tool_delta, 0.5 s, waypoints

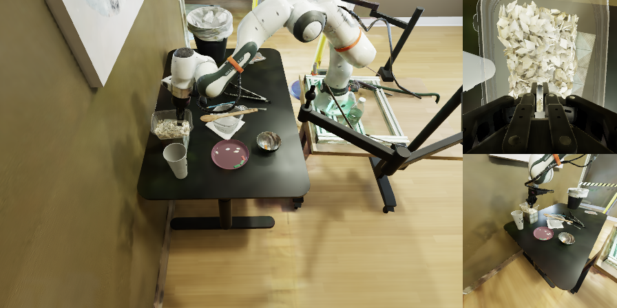R -233 851 816, -19 98 -6, -13 4 99, 10. Camera 1037, 0 80 60, 100 0 0

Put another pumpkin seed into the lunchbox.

R499500498500500500490
